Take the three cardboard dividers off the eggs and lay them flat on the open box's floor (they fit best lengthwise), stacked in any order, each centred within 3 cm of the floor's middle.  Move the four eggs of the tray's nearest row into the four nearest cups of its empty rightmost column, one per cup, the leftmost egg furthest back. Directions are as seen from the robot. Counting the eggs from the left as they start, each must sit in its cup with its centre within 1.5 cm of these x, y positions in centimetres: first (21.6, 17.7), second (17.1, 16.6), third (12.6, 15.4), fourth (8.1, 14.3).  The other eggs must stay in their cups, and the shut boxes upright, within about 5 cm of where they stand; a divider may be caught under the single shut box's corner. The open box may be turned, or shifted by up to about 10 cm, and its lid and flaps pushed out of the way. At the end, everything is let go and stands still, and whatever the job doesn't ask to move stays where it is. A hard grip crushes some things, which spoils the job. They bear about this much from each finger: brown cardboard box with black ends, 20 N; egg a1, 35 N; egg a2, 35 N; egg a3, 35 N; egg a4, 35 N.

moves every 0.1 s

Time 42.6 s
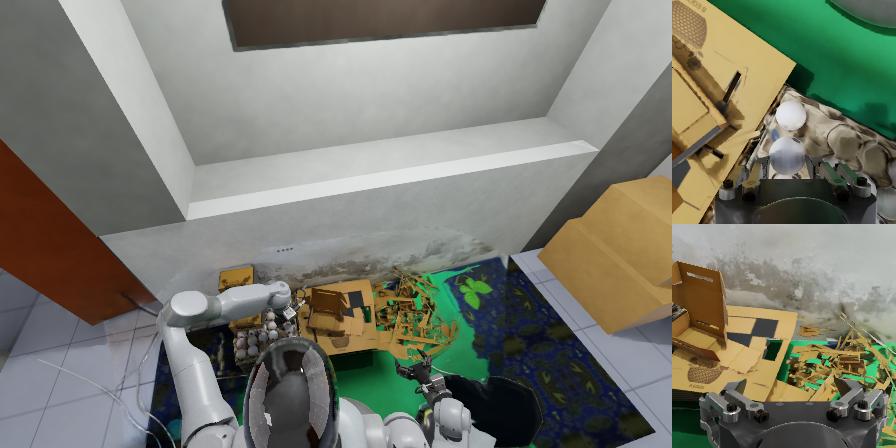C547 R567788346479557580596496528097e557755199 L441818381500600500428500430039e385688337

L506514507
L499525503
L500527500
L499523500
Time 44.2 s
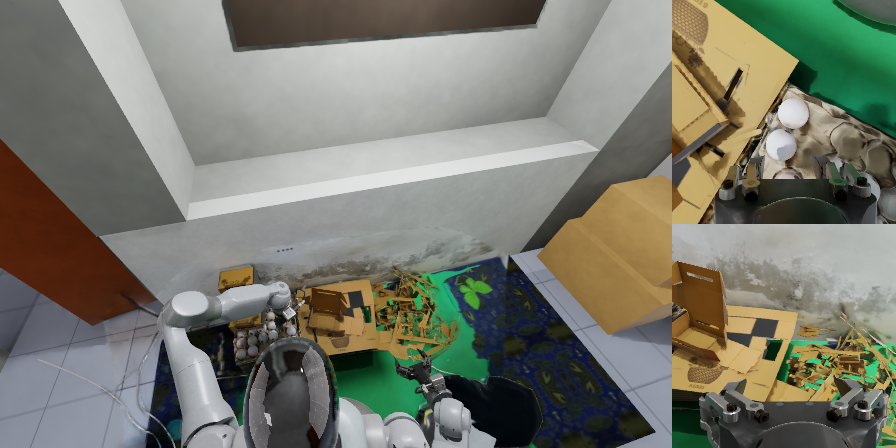C547 R567788346479557580596496528097e557755199 L441819381501600500429501430050e385689337

L492496493
L496500497
L499501499
hold
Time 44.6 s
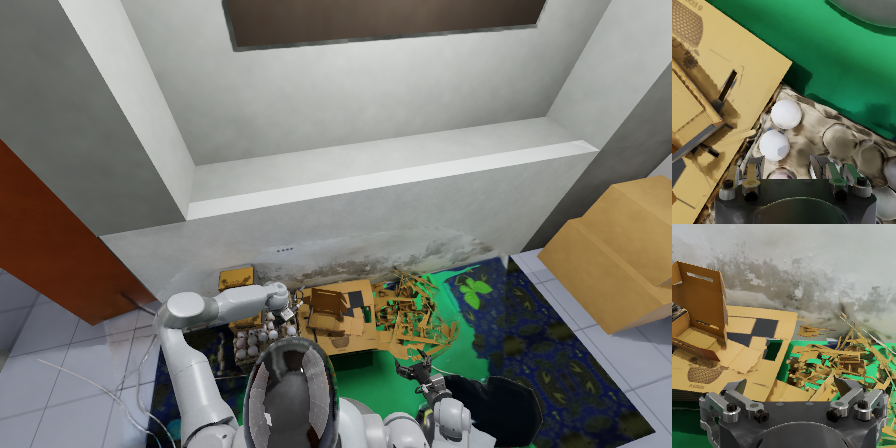C547 R567788346479557580596496528097e557755199 L439818380501600500429501430051e383688336

hold
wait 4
L484500498500500501500e493497495
L448501491501500503500e474489481
L414503477e453482462
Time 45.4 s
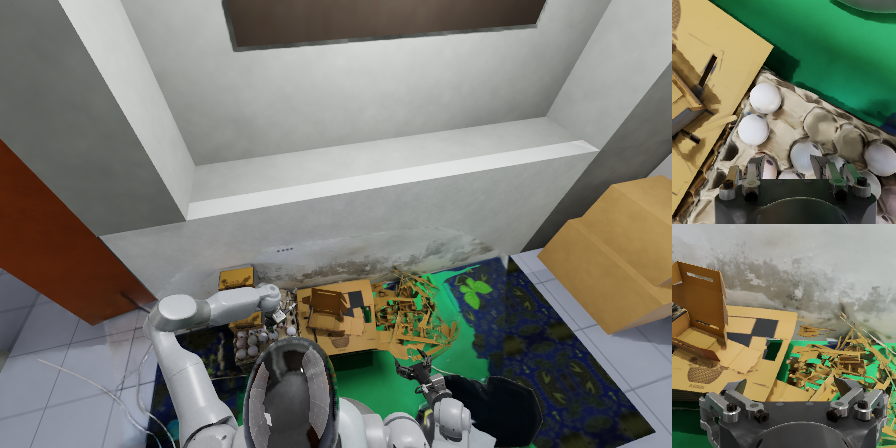C547 R567788346479557580596496528097e557755199 L426819378498600502428500430050e377686331

L408506457e445483449
L429507446498500498500e452489449
L464506455497500497500e469495464
L489503479e488499485
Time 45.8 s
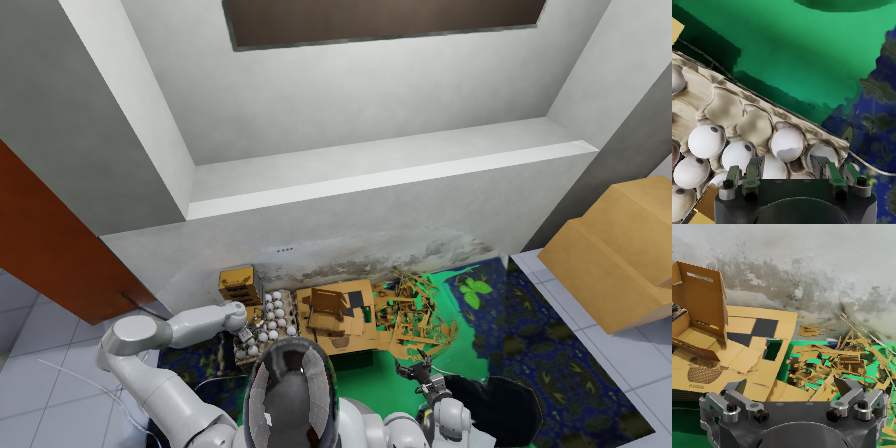C547 R567788346479557580596496528097e557755199 L401821361499600500429499430051e361682314

L501500496
L501499501
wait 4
L500507500
L500514500
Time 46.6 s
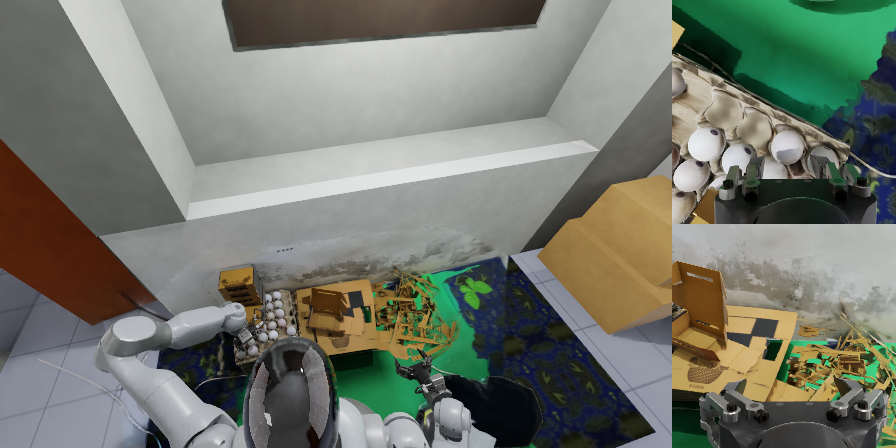C547 R567788346479557580596496528097e557755199 L402822360500600500429500430051e361682314

L499518499
L499516501
L499515501
L499515500
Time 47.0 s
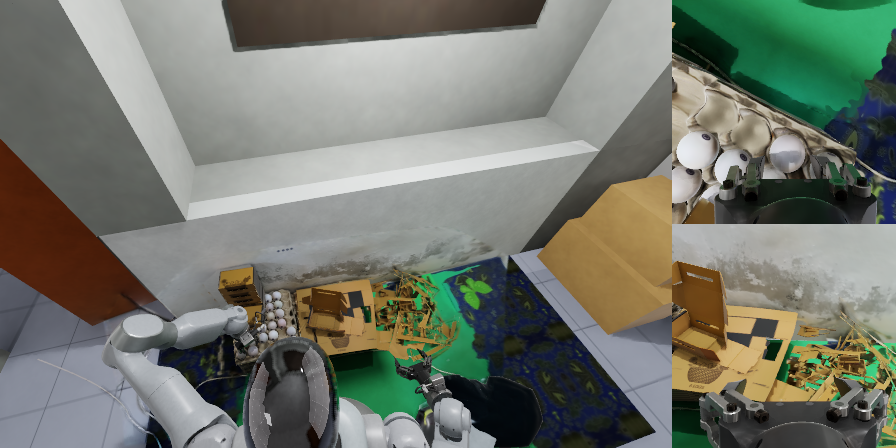C547 R567788346479557580596496528097e557755199 L401829360500600500429500430051e362685317

L500510500
L500504501
L500501502500500500481
L500501501500500500481
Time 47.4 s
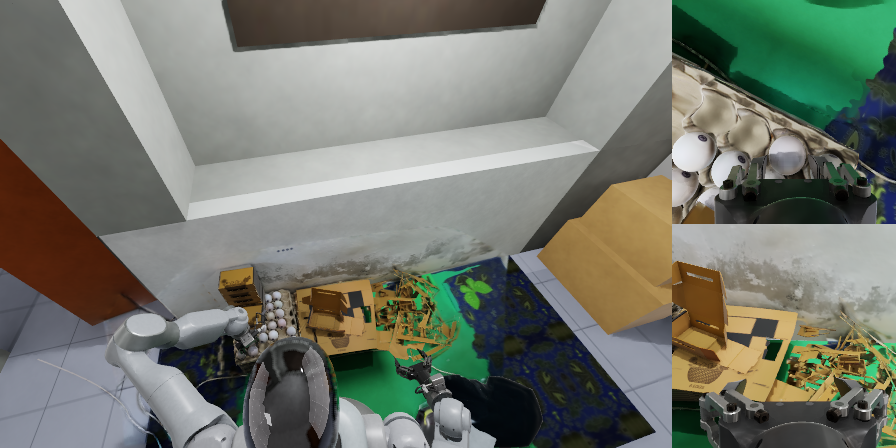C547 R567788346479557580596496528097e557755199 L401830360500600500429500430042e363686318

L500501500500500500485
L500501499500500500494
L500501499500500500494
L500501500500500500494
L500494500500500500490
L500487499
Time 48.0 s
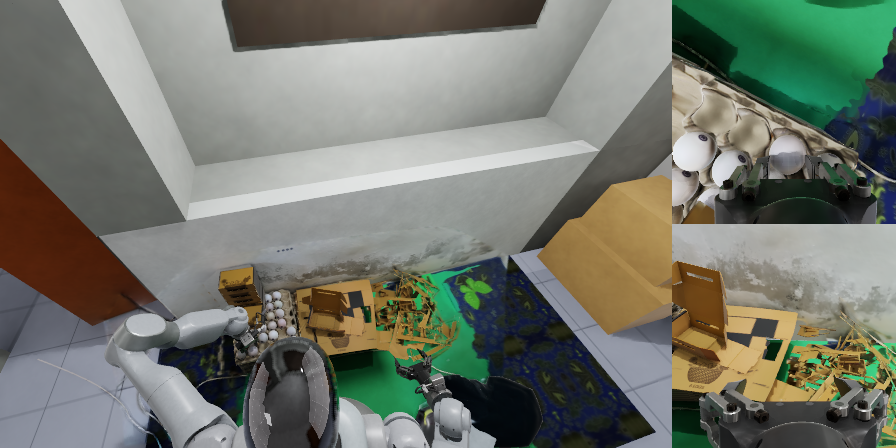C547 R567788346479557580596496528097e557755199 L401829360500600500429500430038e362686317

L500476500
L500470500
L501474501
L501481500
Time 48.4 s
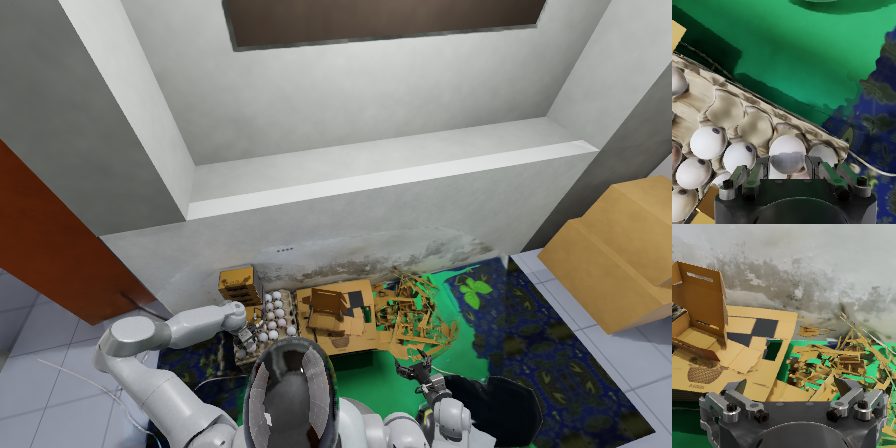C547 R567788346479557580596496528097e557755199 L401819361500600500429500430038e360681313

L499490498
L499496499
hold
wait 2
L506497505500499500490
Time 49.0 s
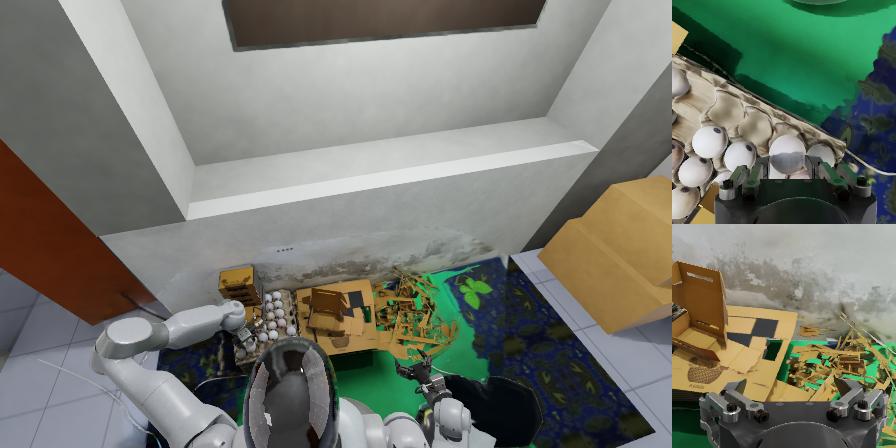C547 R567788346479557580596496528097e557755199 L402818360500600499429500430038e360680313

L514495511500497500490
L523494520501496500490
L526494522501496500490
L523494520500496500490
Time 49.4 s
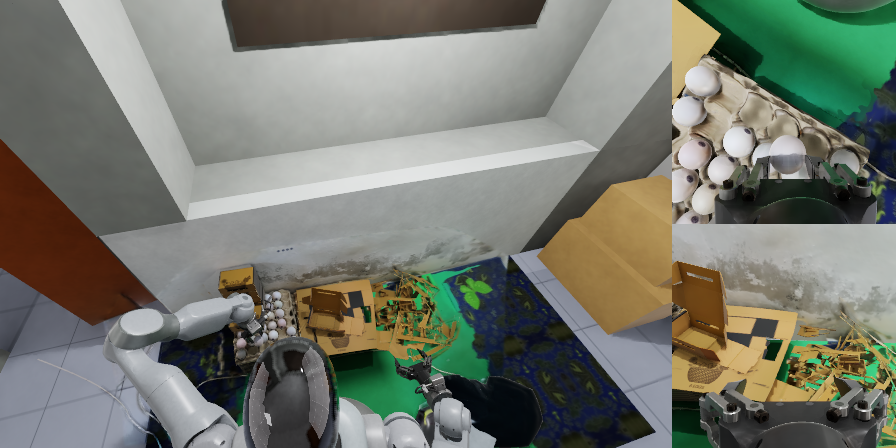C547 R567788346479557580596496528097e557755199 L411815367501600500433500426038e366680319

L524495521500496500490
L526496524501495501490
L528496524501495500490
L527498524500495500490
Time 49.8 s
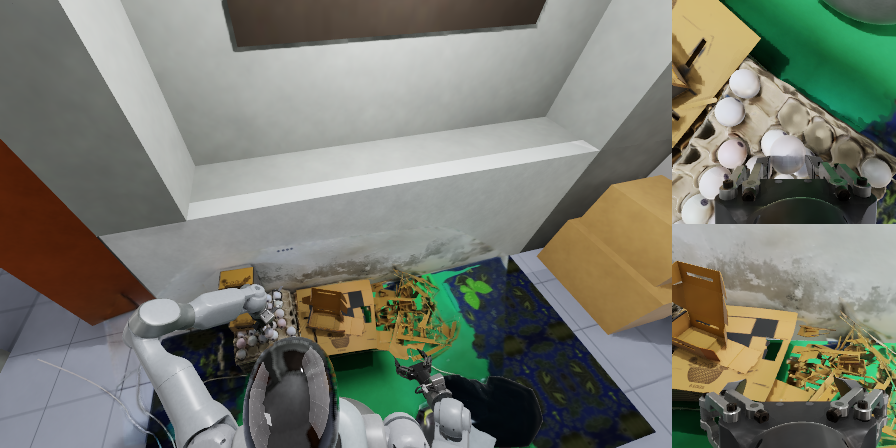C547 R567788346479557580596496528097e557755199 L420814375501600500438500422038e373680326

L526500525500495500490
L527500525501496500490
L525503525501495501490
L525506526501495501490
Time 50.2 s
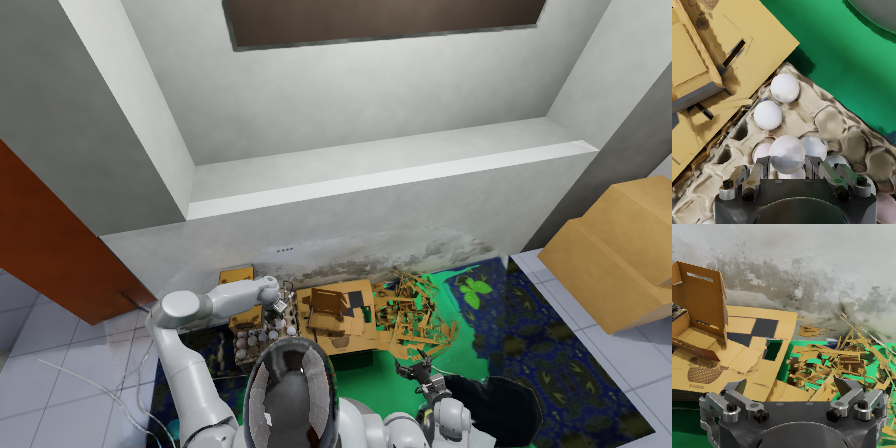C547 R567788346479557580596496528097e557755199 L431814384500600500443500418038e382683334

L524506526500496500490
L519510523500496500490
L517516522501497500490
L509523512
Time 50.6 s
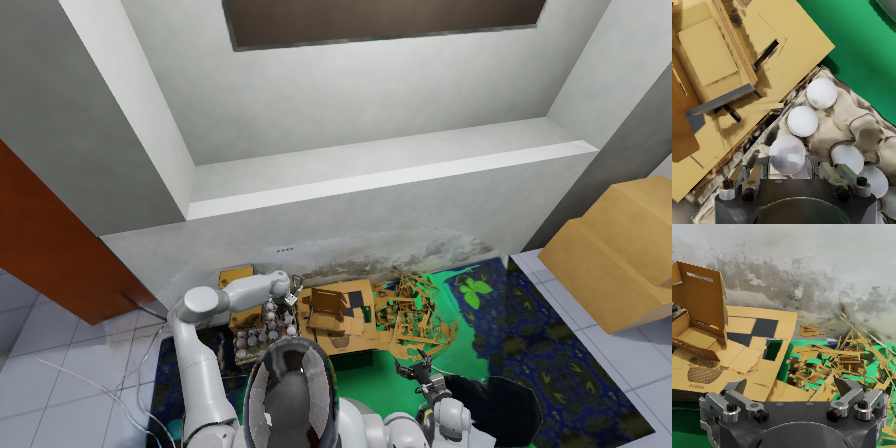C547 R567788346479557580596496528097e557755199 L439819393500600500447500415038e392689341

L503525505
L499522502
L500519501
L500515502
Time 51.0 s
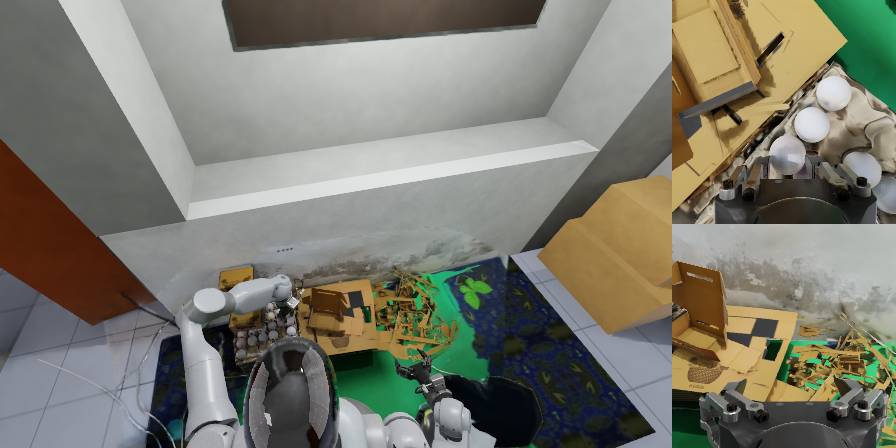C547 R567788346479557580596496528097e557755199 L440828394500600500448500415038e394695343

L500514500
L499508501
L499504501
L500502500500500500515
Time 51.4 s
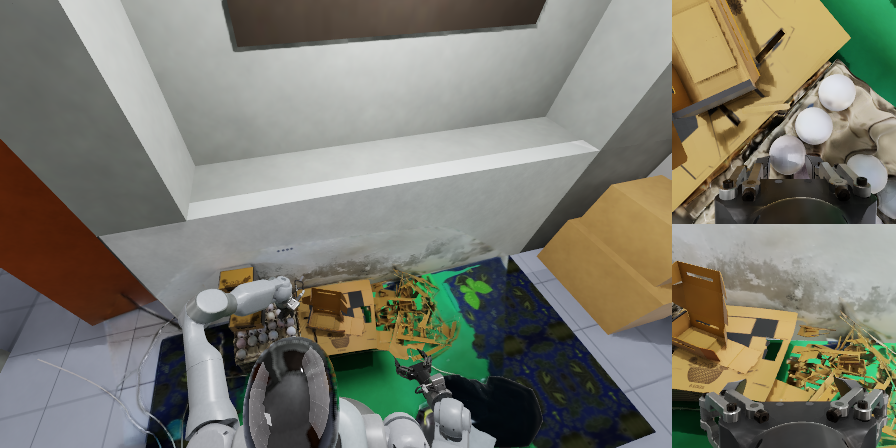C547 R567788346479557580596496528097e557755199 L440831394500600500448500415038e395697343

L500502500500500500515
L500493500500500500512
L500483500
L497470495
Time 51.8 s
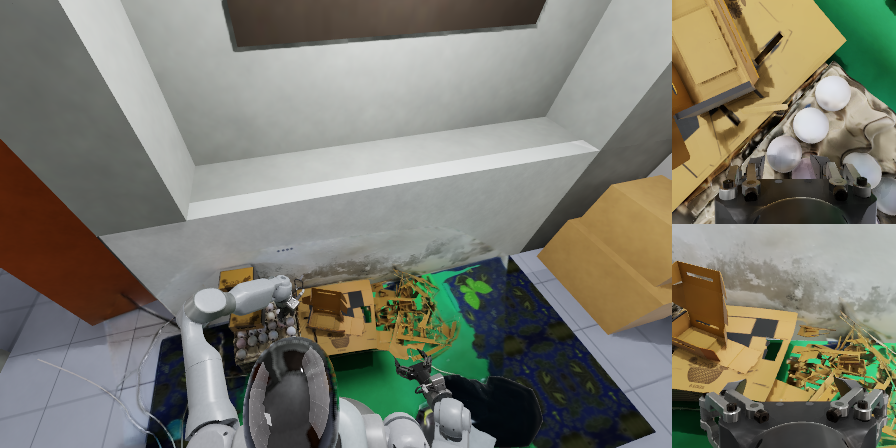C547 R567788346479557580596496528097e557755199 L440827393500600500448500415051e393694342

L495464489
L492468475
L490474465
L491483467
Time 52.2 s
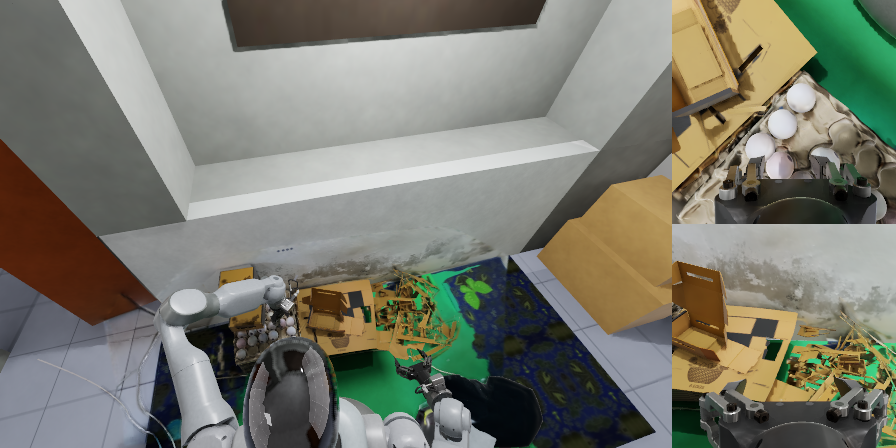C547 R567788346479557580596496528097e557755199 L436815384500600500448500414051e385684337

L495488477
L498494489
L498498497
hold
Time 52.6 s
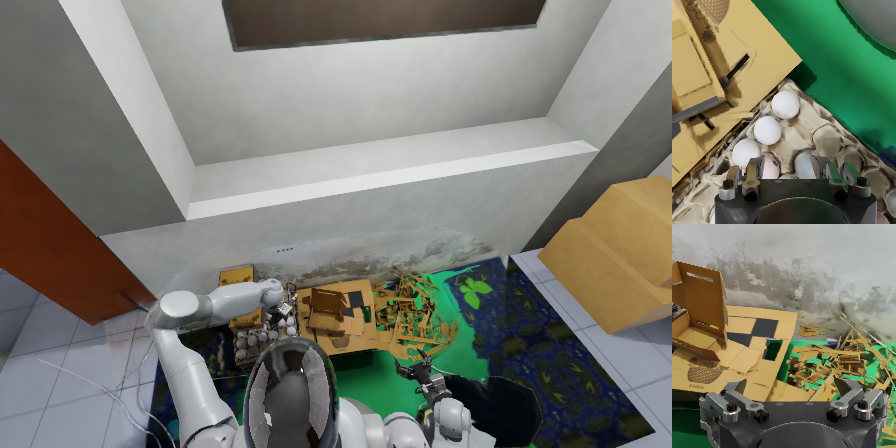C547 R567788346479557580596496528097e557755199 L436812380500600500448500415051e381682333

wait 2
L491500500e494500496
L470502497501503500500e479501486
L445505490501507500500e461504472
L428509479501508501500e449508459
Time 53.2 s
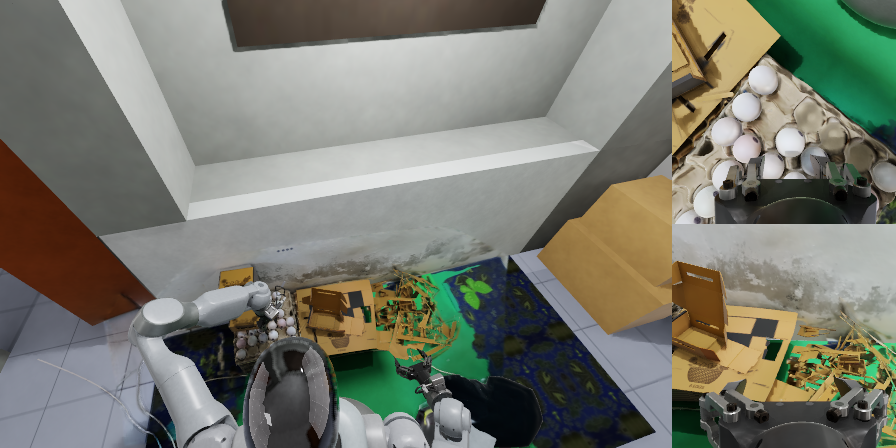C547 R567788346479557580596496528097e557755199 L419814378500600502441502419051e371683325

L425512467500509500500e446511449
L431513457498510500500e450513444
L443513454498509500500e458514445
L461511459498508499500e470513453
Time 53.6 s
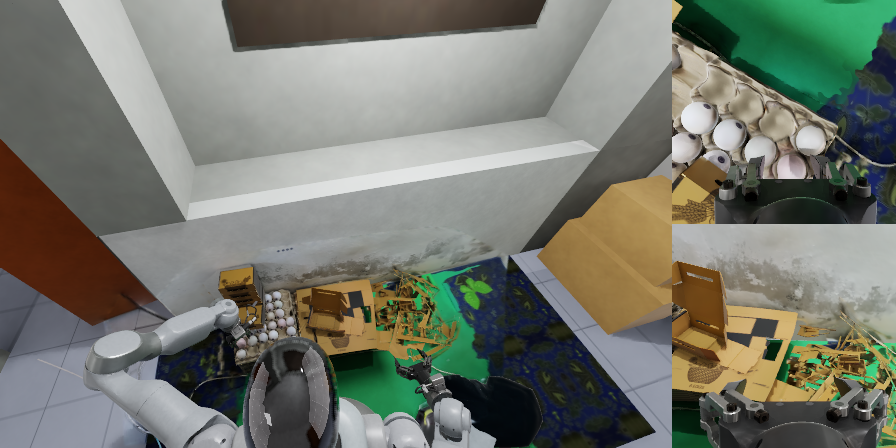C547 R567788346479557580596496528097e557755199 L392819361499600501431500428051e353688305

L479508472498505499500e482508470
L493503489e494503488
L500500498
hold
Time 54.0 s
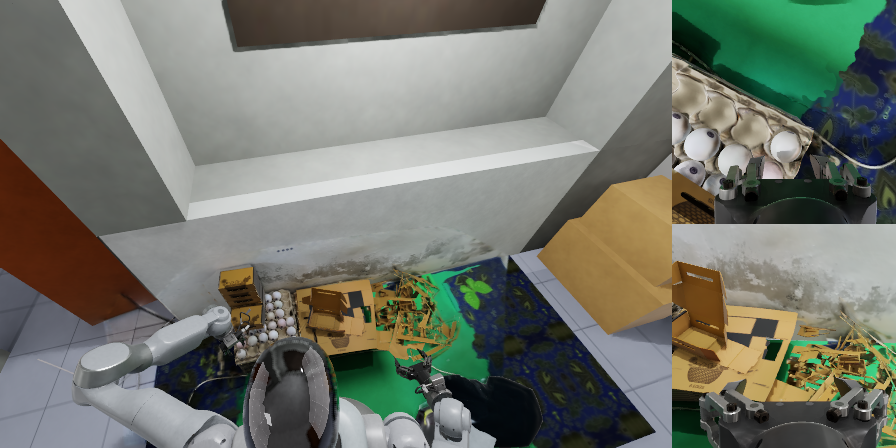C547 R567788346479557580596496528097e557755199 L389820356500600500429500430051e350690298

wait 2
L500507500
L500514501
L499518500
L499517500
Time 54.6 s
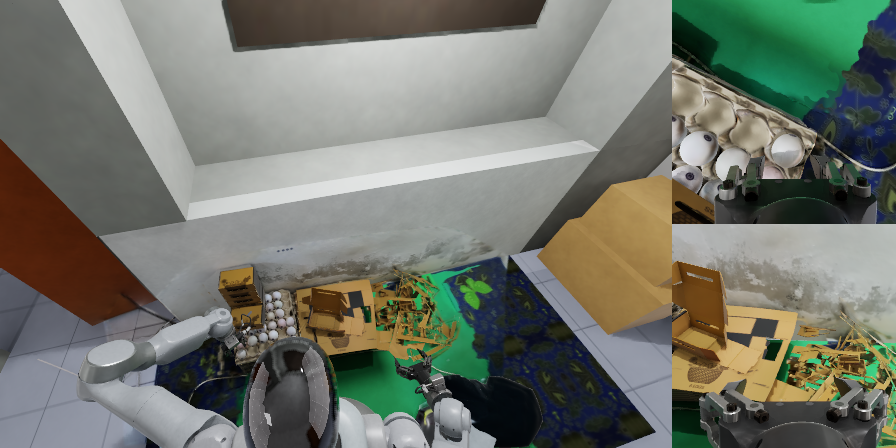C547 R567788346479557580596496528097e557755199 L389825356500600500428500430051e351691301

L499516500
L498515500
L498510500
L498505500
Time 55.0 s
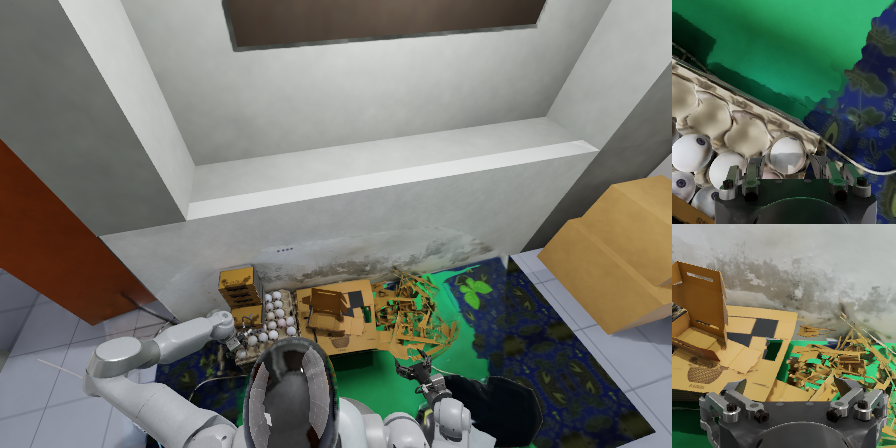C547 R567788346479557580596496528097e557755199 L389830356500600500428500430051e352693303

L499502500500500500480
L499502500500500500480
L499501500500500500486
L500501500500500500495
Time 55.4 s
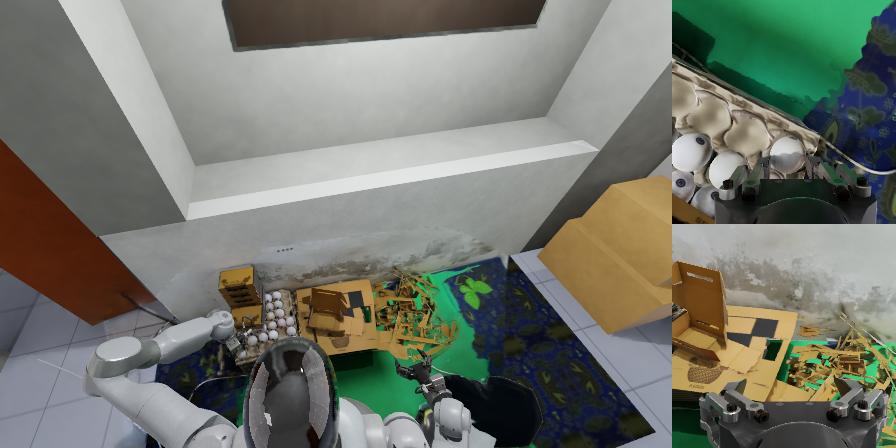C547 R567788346479557580596496528097e557755199 L389830356500600500428500430037e352693303

L500501500500500500495
L500501500500500500495
L500494500500500500490
L500487500
L500476500
L501470500
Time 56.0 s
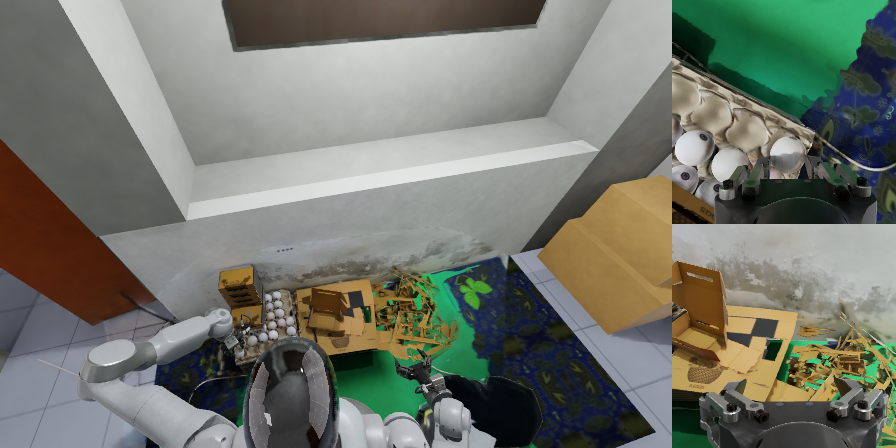C547 R567788346479557580596496528097e557755199 L388825356500600499428499430037e351691301

L502474501
L503480501
L502489500
L502495501
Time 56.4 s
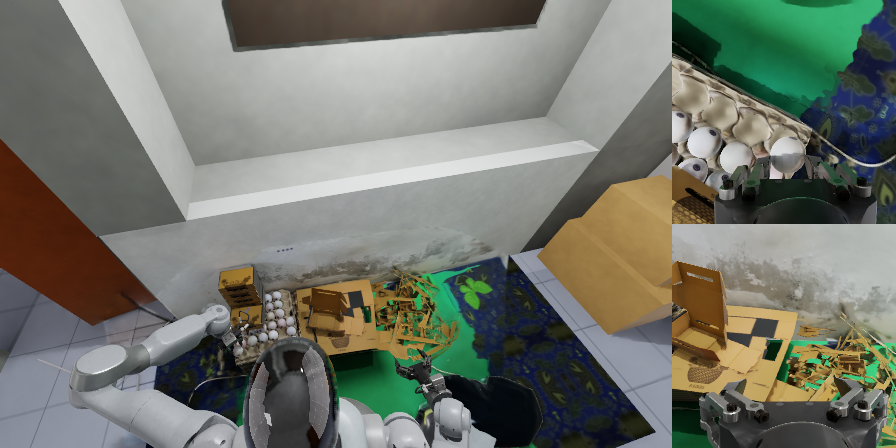C547 R567788346479557580596496528097e557755199 L389818356500600500428500430037e349689296

hold
hold
hold
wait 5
L509499505
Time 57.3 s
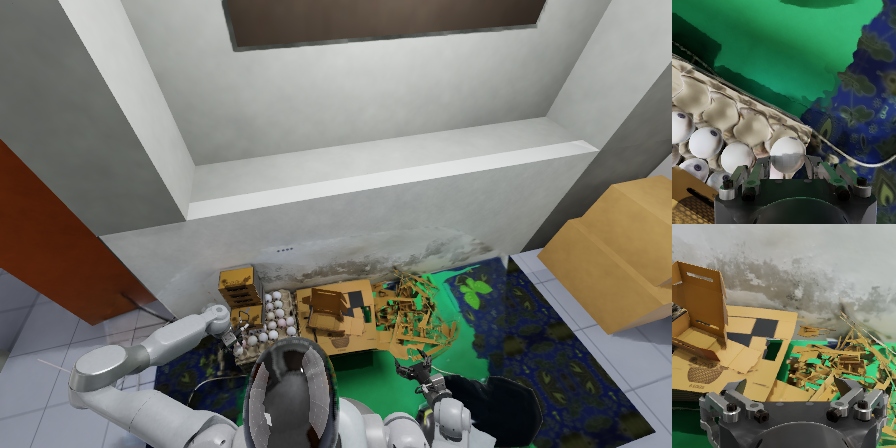C547 R567788346479557580596496528097e557755199 L389817356500600500429500430037e350689297

L518498510
L526498516
L528498518
L528497519
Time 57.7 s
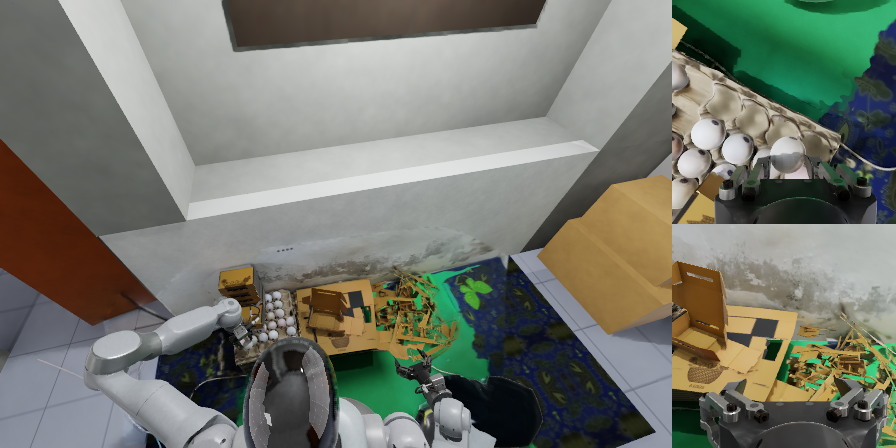C547 R567788346479557580596496528097e557755199 L399816362501600500428500430037e354688305

L527497521
L527498522
L528497523
L517499515
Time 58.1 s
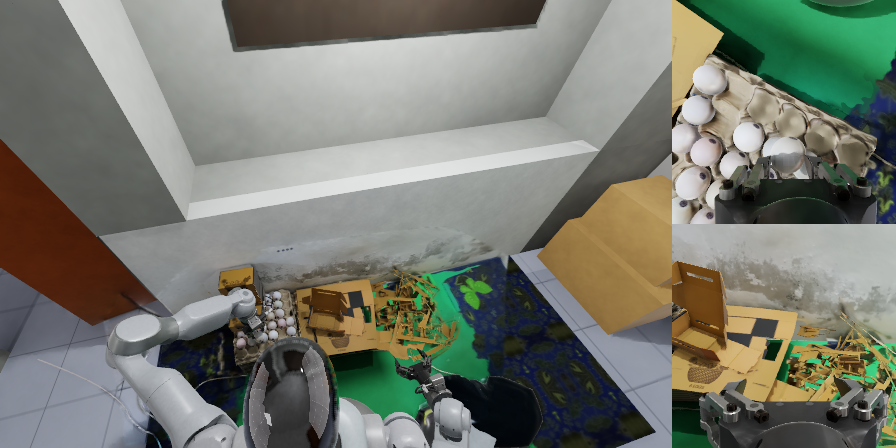C547 R567788346479557580596496528097e557755199 L411814371501600500428500430037e363687318

L516499517
L519500520
L527498527
L515499518
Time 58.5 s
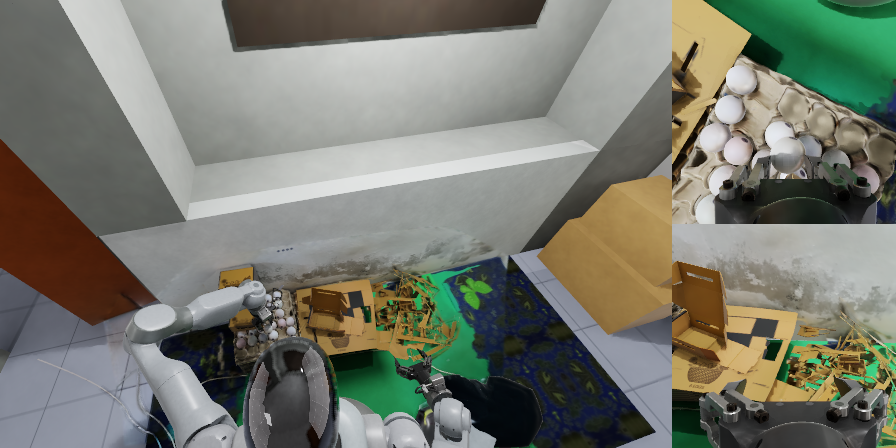C547 R567788346479557580596496528097e557755199 L419813378501600499428500431037e369687325

L513501519
L517502524
L525501529
L514501520
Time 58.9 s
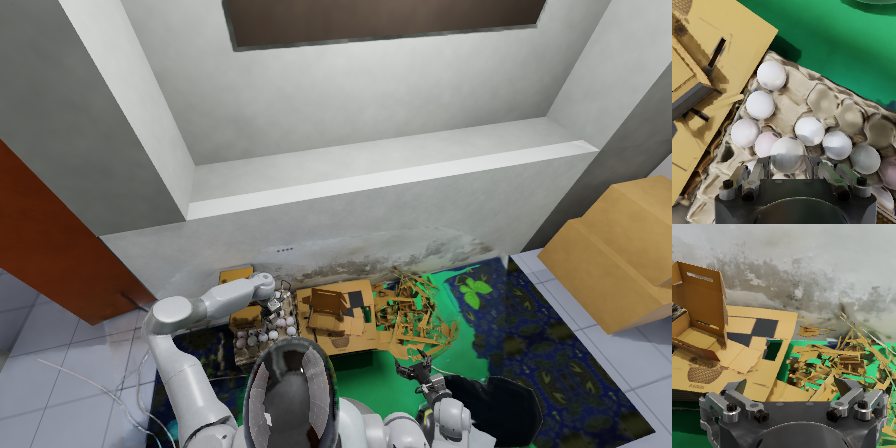C547 R567788346479557580596496528097e557755199 L426813387500600500428500430037e377688332

L512504520
L515506525
L522506532
L512504522
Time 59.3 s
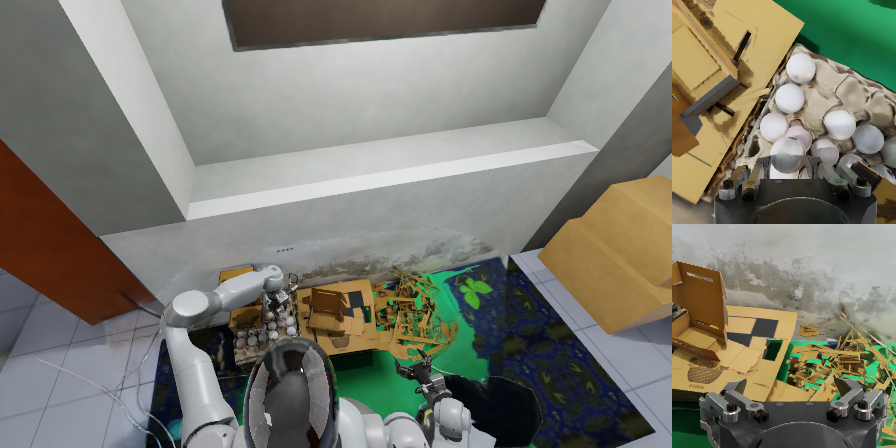C547 R567788346479557580596496528097e557755199 L433815397500600500428500431037e386692339

L509509521
L511515524
L511512519
L503516510
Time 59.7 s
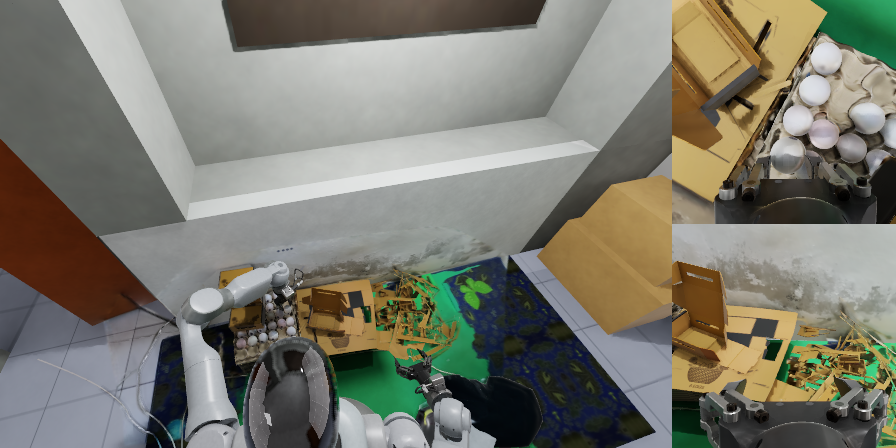C547 R567788346479557580596496528097e557755199 L437819405500600500428500430037e394697343

L499524505
L501528500
L500524500
L498518501
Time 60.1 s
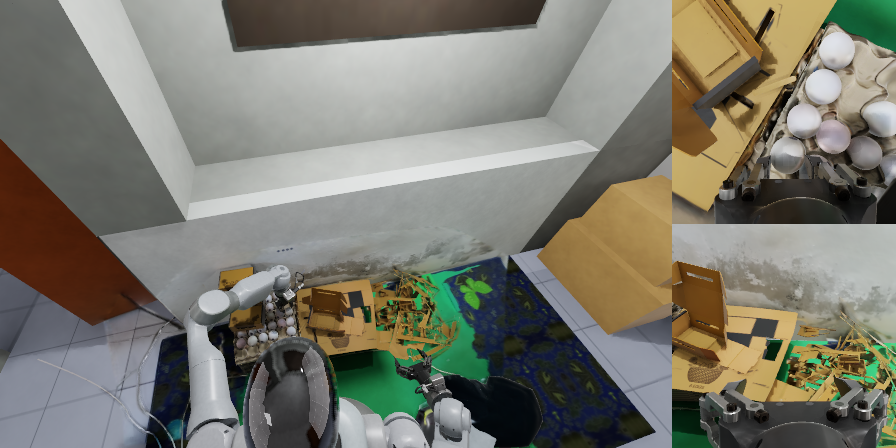C547 R567788346479557580596496528097e557755199 L437828405501600500428500430037e396702344

L498516500
L499510500
L500506500
L500503500500500500515
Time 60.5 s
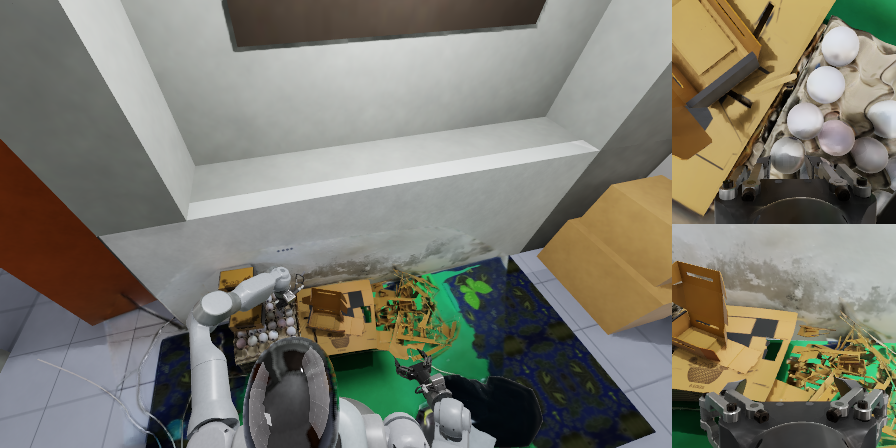C547 R567788346479557580596496528097e557755199 L437831406500600500429500430037e397704344

L500503500500500500515
L500494499500500500512
L500485499
L500468498
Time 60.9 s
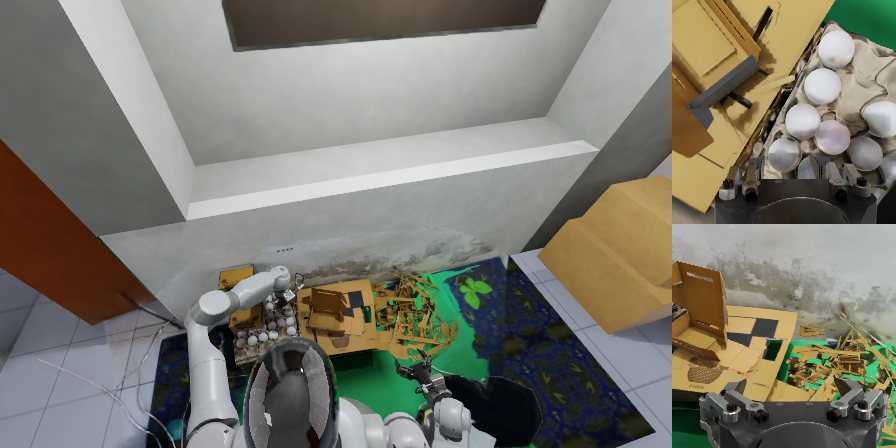C547 R567788346479557580596496528097e557755199 L437828405500600499428500430050e396703344

L500458495
L502456483
L504460471
L505466464
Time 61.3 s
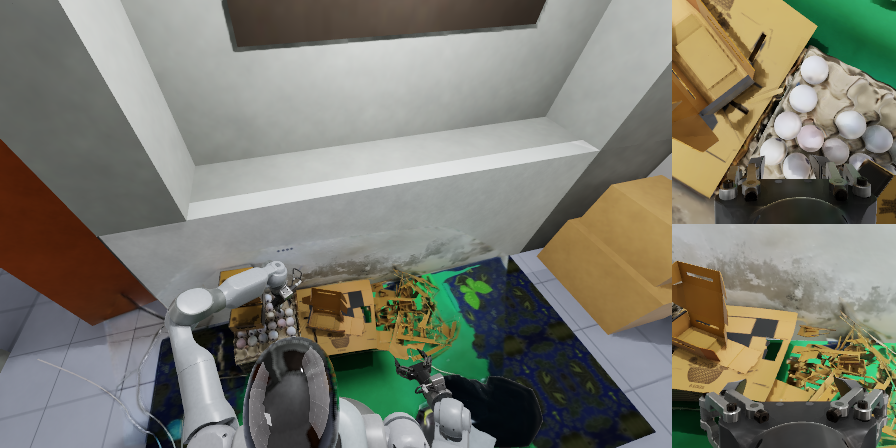C547 R567788346479557580596496528097e557755199 L437811400500600500429500429050e388691340

L506468465
L504477472500501500540
L503484480500501500540
L501493489500500500536e498491496
